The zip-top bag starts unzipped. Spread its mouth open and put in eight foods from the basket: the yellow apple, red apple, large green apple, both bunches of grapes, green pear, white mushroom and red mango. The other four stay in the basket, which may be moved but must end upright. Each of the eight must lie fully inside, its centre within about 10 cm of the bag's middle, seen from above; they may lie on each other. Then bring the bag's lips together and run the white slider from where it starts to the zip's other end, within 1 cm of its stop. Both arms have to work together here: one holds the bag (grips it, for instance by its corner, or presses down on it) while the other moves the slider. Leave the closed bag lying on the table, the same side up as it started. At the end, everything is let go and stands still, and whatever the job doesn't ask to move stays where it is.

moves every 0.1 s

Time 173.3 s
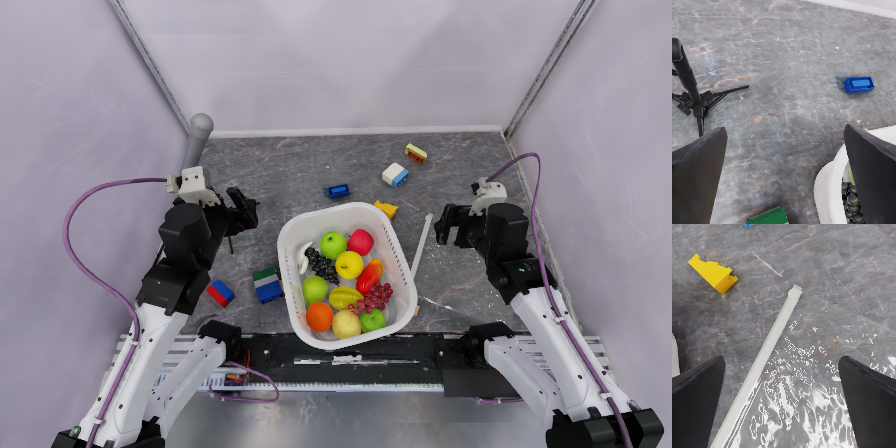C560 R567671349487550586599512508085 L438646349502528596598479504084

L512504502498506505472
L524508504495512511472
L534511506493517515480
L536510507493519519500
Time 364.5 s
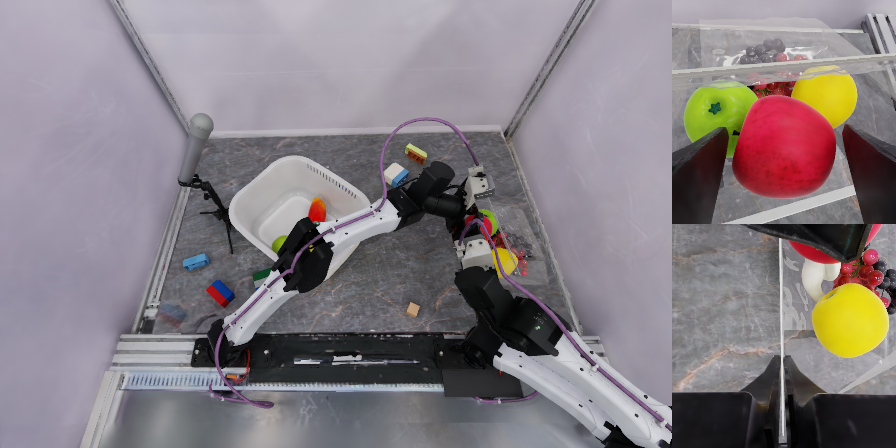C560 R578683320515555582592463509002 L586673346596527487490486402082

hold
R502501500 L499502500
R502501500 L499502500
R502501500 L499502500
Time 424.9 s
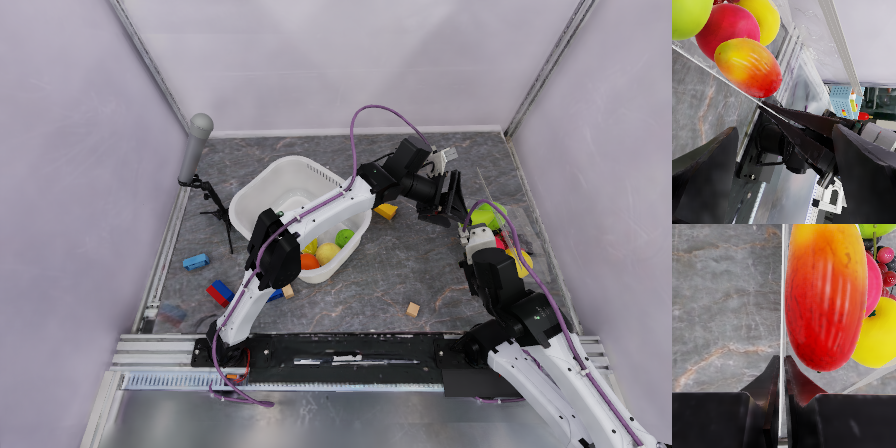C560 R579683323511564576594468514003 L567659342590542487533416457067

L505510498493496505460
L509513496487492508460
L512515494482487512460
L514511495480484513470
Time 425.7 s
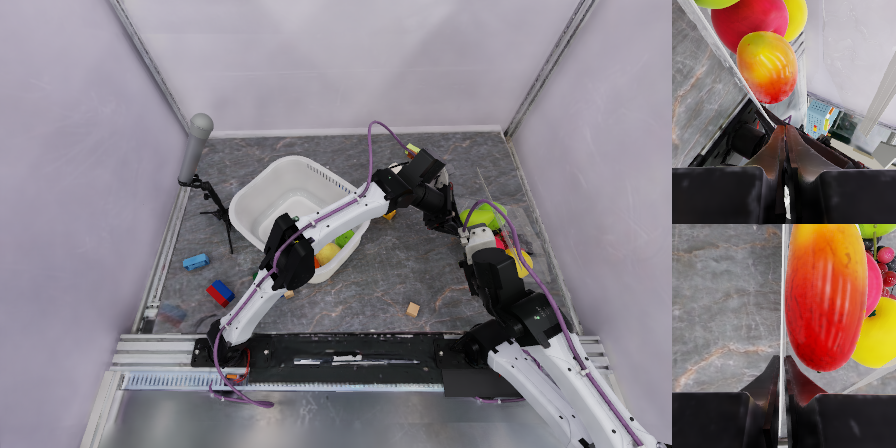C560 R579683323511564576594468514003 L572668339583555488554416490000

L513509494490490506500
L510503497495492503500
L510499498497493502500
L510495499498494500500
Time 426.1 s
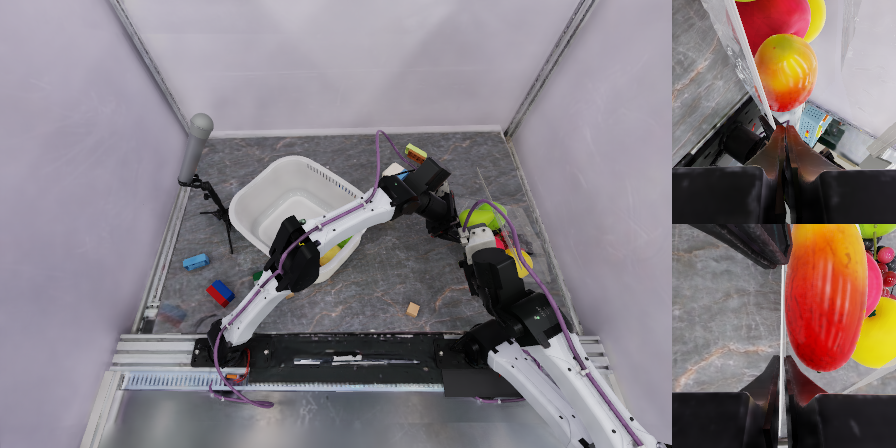C560 R579683323511564576594468514003 L574672337580558488559419499000

L510496499498495500500
L511498498498495500500
L512500498499496500500
L512498498499496500500
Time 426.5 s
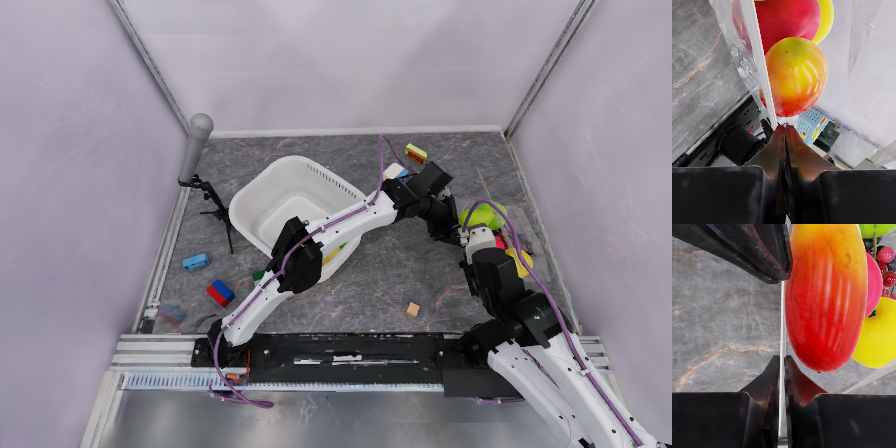C560 R579683323511564576594468514003 L575675335579560488561420502000

L511494499500496499500
L509490501501496498500
L507488502501496498500
L507488502502497498500
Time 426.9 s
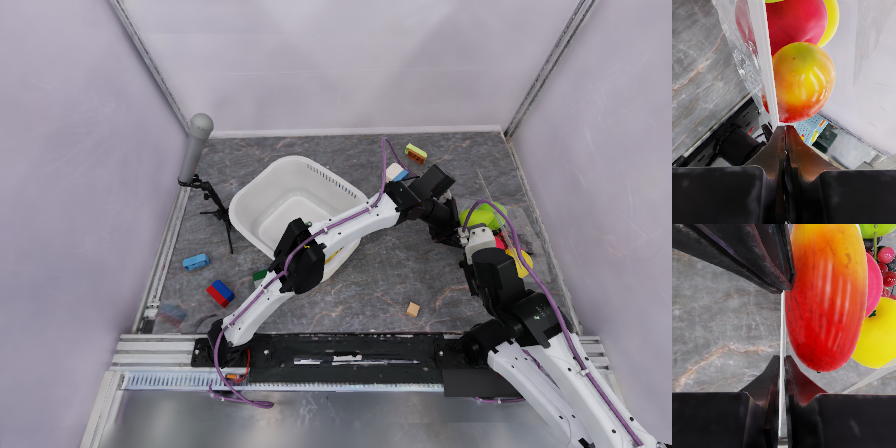C560 R579683323511564576594468514003 L576676335579561488561421504000

L506488502502497498500
L506487502502497498500
L506488501502498498500
L504491501
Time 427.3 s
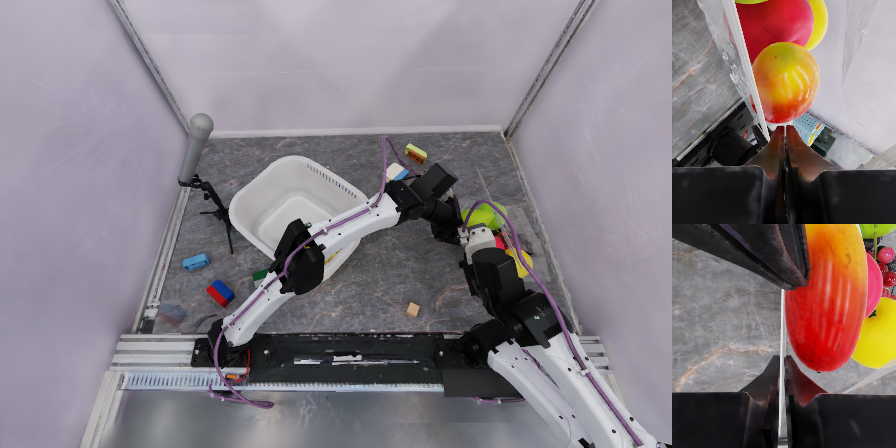C560 R579683323511564576594468514003 L577673335580559491560420504000

L502496501
L500503500
L499504500
L499504500
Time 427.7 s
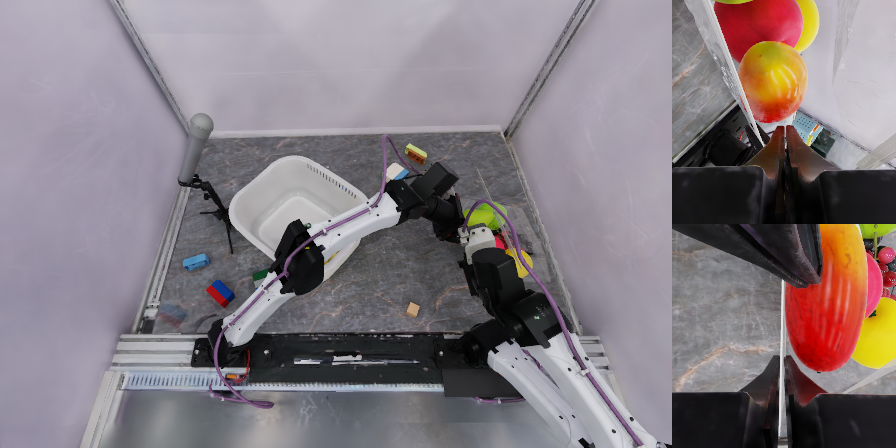C560 R579683323511564576594468514003 L578672335580559492559420504000

L499503500
L499503500
L499503500
hold
hold
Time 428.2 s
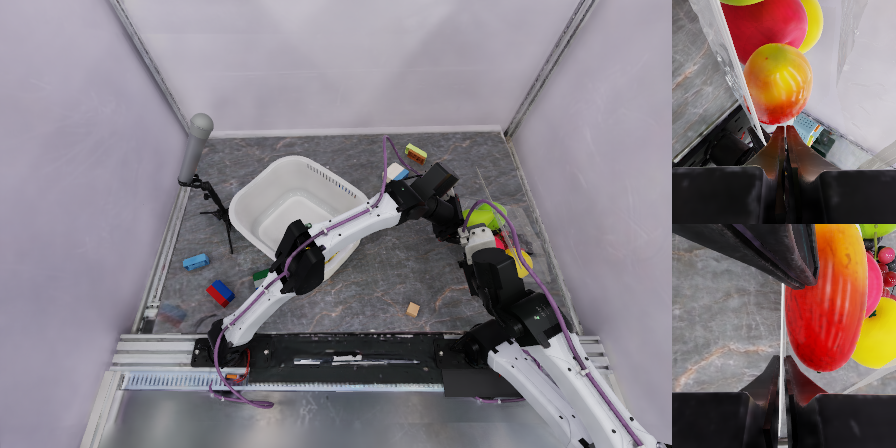C560 R579683323511564576594468514003 L578673335580559491560420504000

hold
L502502501500499500500
L504504501500498500500
L506506502500496501500
L508508503501495501500
L510508503501495501500
L511506503502495501500
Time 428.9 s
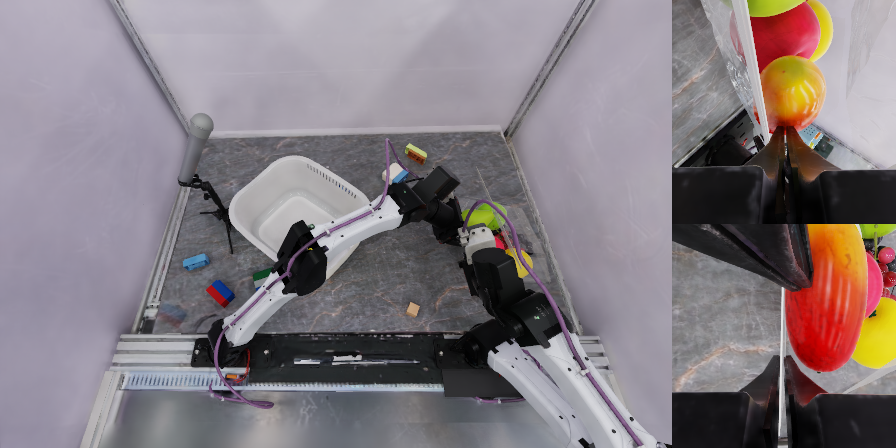C560 R579683323511564576594468514003 L579677336579561494562422507000

L510501503502496499500
L509501503502496500500
L508504503502496501500
L508504503502496500500
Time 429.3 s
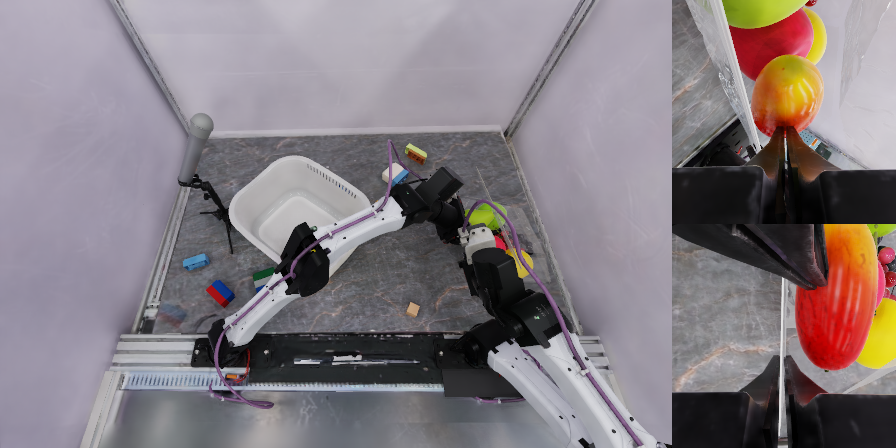C560 R579683323511564576594468514003 L581676336579561497561421507000

L507507502502496501500
L507510502501495502500
L507510502501496502500
L506510502501496502500
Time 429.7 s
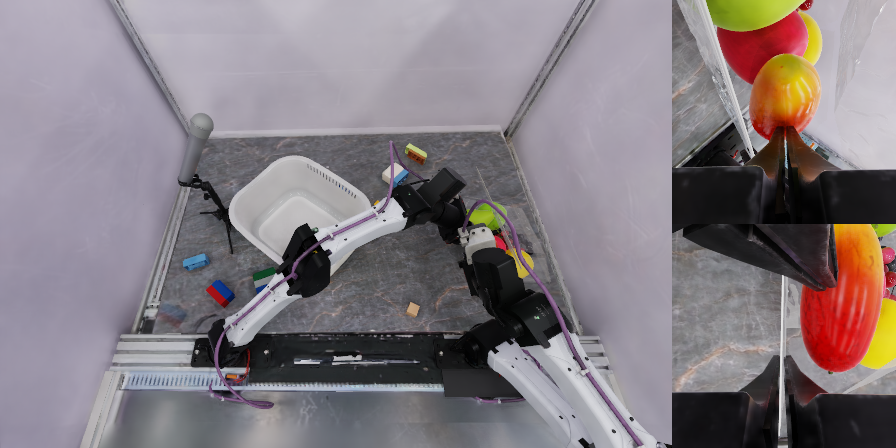C560 R579683323511564576594468514003 L582676336580561498561421508000

L504511502501497502500
L502512501501498503500
L502512501501498503500
L502512501501498503500
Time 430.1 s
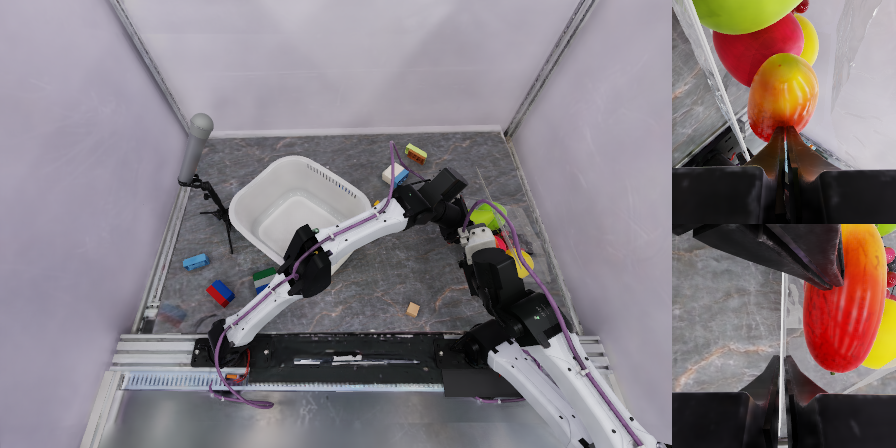C560 R579683323511564576594468514003 L583675337580560499560421509000

L501512501501498503500
L500512501500498503500
L500512501
L500512501
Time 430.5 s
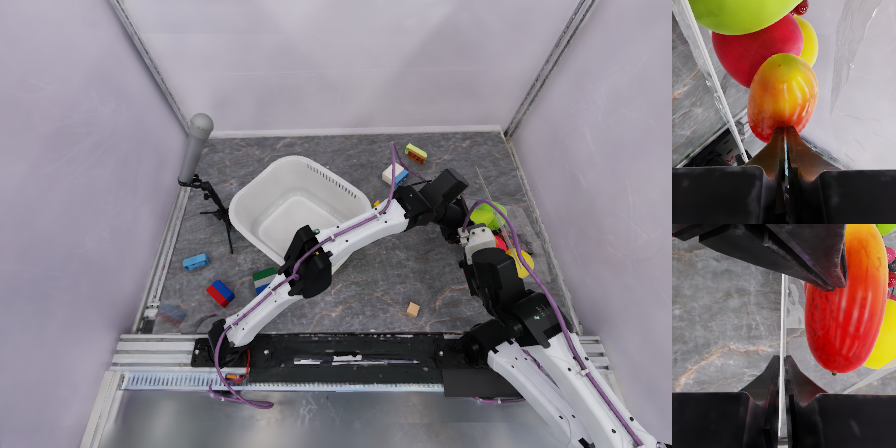C560 R579683323511564576594468514003 L583676337580561500560421509000

L499511501
L499511501
L499511501
L499511501
L499510501
L499510501
L499511501
L499510501
L499510501
L499510501
L499510501
L495506500500502501500
L491502499499504500500
L488498498499506500500
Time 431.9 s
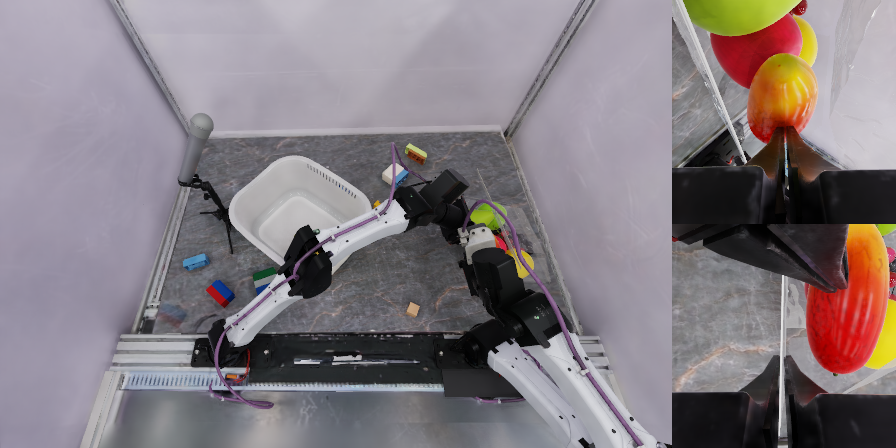C560 R579683323511564576594468514003 L584676336580560500560420509000

L484494498499508500500
L481489497499510500500
L479485494498511499500
L482484495498510498500
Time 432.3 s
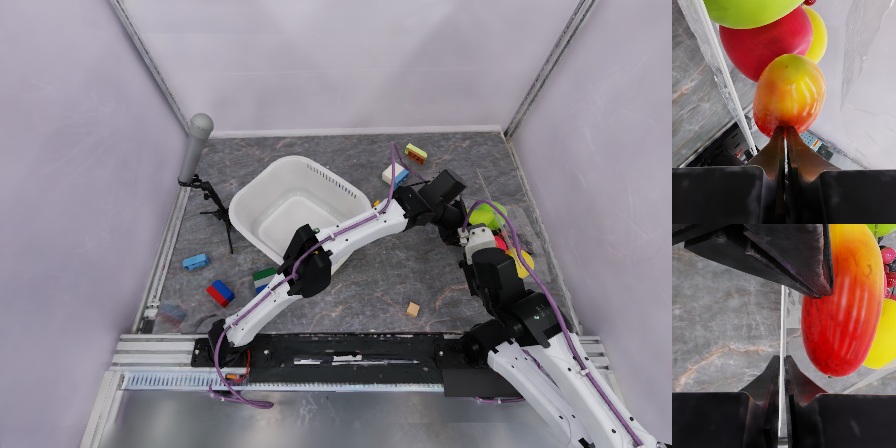C560 R579683323511565576594468514003 L582677335579561495561421506000

L485481497498507497500
L488477498500505496500
L491474499500504495500
L492473499501504495500
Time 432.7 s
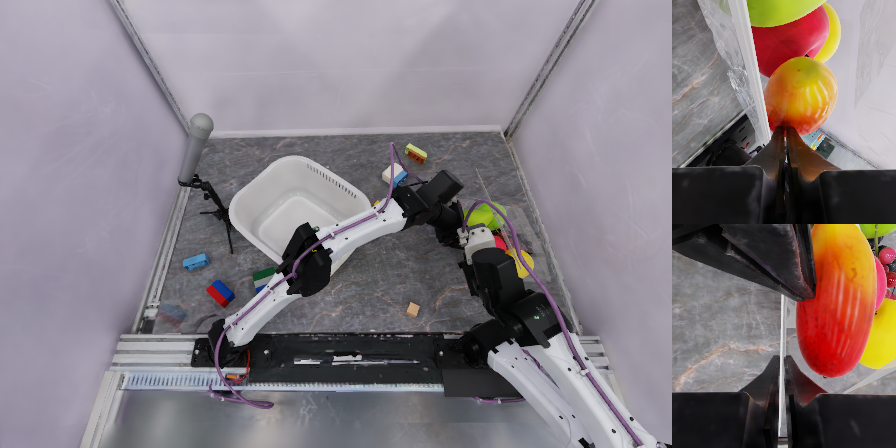C560 R579683323511565575593467515003 L580679335578562493563422507000

L492473499501504495500
L492473499501504495500
L493474500500503496500
L495475500500502496500
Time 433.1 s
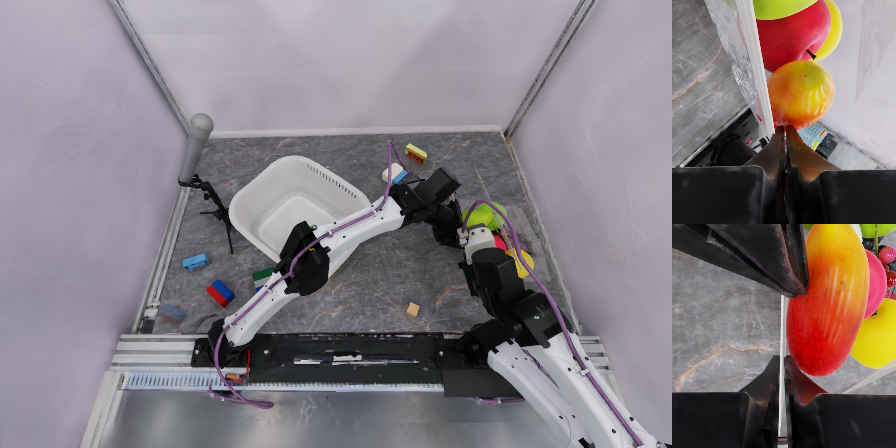C560 R579683323511565575593467515003 L578678335578562491563422505000

L499477499501502495500
L502479497501501495500
L504482497502501495500
L505488498501501497500
